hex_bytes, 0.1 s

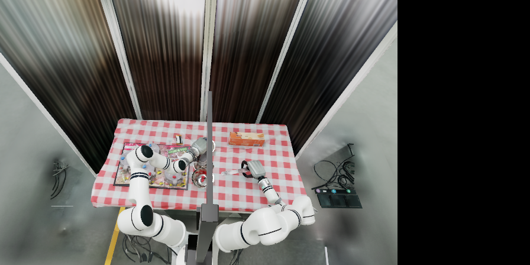R 288 1277 591, -73 67 12, -19 -37 91, 24, tips -22 99 111, -39 119 135, -35 88 77, -47 85 61, -66 89 51. L 54 1236 669, 16 98 -12, 60 0 80, 92, tips 8 77 134, 22 155 141, 29 86 94, 42 85 73, 60 88 60. Camera 1352, 2 83 56, 100 -2 0

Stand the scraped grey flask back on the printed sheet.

800800800800800800FFF8008008008008008008008008008008008008008008008817E57DF7D3806734561800800800800800800800800800800800800800800800
